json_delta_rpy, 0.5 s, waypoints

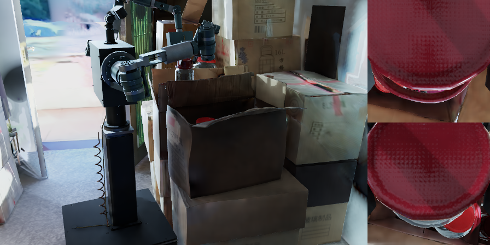R 448 120 1135, -4 65 -76, 100 6 1, 79. L 444 187 1141, 2 -23 -97, -100 -8 0, 80. Camera -295 -1652 1468, 35 87 -34, 93 -38 0

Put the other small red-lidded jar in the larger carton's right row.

{"right": {"position": {"x": 0.0, "y": -0.3, "z": 0.2}, "rotation": {"roll": 0.1, "pitch": 0.0, "yaw": 0.0}, "grip": 0.73}, "left": {"position": {"x": 0.3, "y": -5.1, "z": -1.1}, "rotation": {"roll": 0.0, "pitch": 0.0, "yaw": -0.1}, "grip": 0.72}}
